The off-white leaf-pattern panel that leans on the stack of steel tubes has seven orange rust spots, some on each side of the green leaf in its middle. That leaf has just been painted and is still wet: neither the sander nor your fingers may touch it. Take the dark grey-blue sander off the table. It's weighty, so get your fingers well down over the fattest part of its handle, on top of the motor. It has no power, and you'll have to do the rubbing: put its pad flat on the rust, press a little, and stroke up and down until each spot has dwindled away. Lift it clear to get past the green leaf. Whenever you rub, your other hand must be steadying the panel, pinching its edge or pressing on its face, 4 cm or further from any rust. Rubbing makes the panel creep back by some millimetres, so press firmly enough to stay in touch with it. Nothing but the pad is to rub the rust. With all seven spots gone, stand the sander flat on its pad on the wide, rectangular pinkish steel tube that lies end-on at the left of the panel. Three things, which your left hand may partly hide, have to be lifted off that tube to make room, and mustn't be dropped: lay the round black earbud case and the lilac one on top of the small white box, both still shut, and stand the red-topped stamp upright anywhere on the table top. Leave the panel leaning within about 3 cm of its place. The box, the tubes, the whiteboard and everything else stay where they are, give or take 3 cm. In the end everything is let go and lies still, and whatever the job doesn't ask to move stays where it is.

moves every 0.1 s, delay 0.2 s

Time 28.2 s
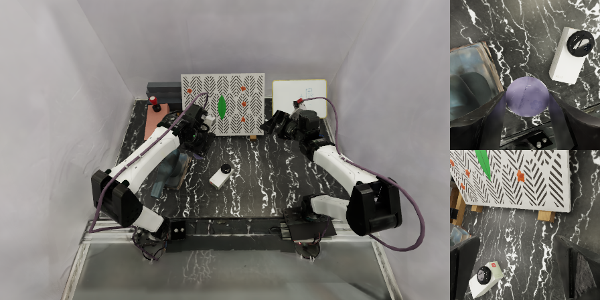C560 R547674379452539579580557520091 L475678347517592536589501455050

L528510474502503499490
L524506480503502498490
L519514486504501497490
L515521490504499497490
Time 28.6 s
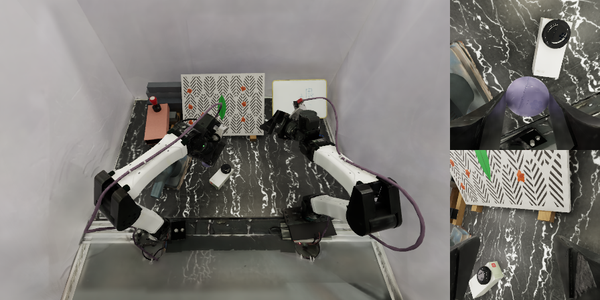C560 R547674379452539579580557520091 L483680339519592533585501447050

L517530490504500497490
L516521493504499497490
L513522499505498496490
L508523505505497495490
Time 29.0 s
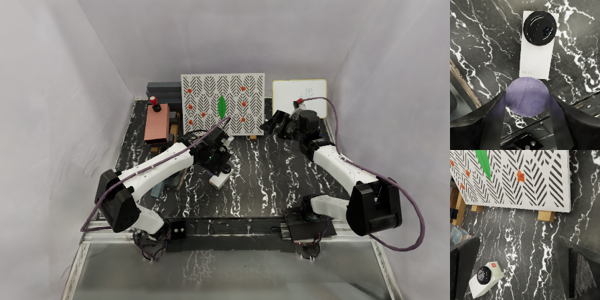C560 R547674379452539579580557520091 L488689333519593532583502444050

L504529505504496497490
L504526504503497497490
L506520506504497497490
L505513506503497497490
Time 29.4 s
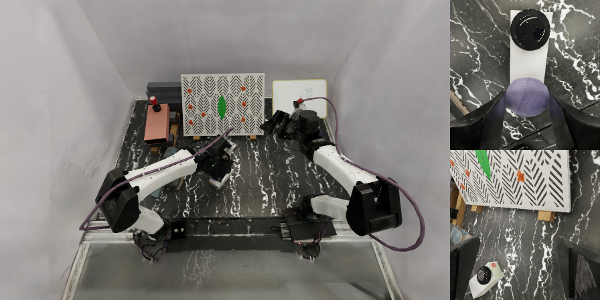C560 R547674379452539579580557520091 L489697332521592533582502443050

L504512505503497497490
L502511504502497498490
L501513503502497498490
L500513502501497499490
